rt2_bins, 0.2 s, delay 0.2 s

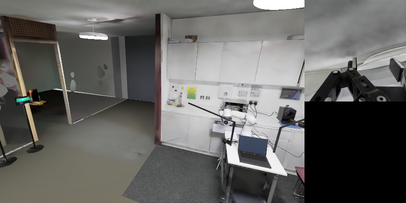R 451 227 -174, 84 -20 -51, 35 91 22, 59. Camera -2589 581 1160, 88 36 -30, 37 -93 0

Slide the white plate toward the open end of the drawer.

0 124 127 129 127 130 128 85
